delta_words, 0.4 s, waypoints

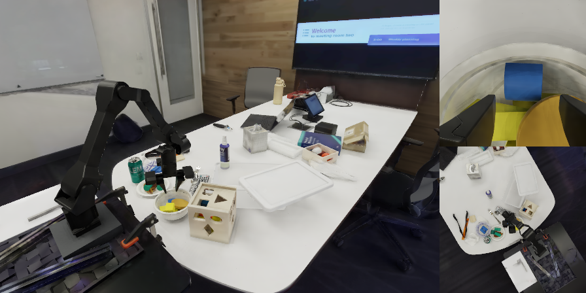R -212 559 733, -6 100 0, 94 6 33, 37. Camera 638, -1 45 90, 100 2 0

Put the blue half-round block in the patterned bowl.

R left 2 down 46 near 4 ccw 3 tipright 3 open 1
